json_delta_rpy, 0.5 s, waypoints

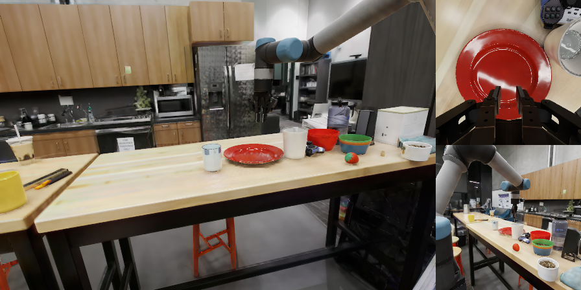R 671 138 171, 2 7 -100, -94 -34 -4, 22. Camera -30 708 327, 85 -44 -29, -47 -88 -6

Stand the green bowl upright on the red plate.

{"arm": {"position": {"x": -128.3, "y": -266.5, "z": 18.9}, "rotation": {"roll": 3.2, "pitch": -6.3, "yaw": -0.3}}}
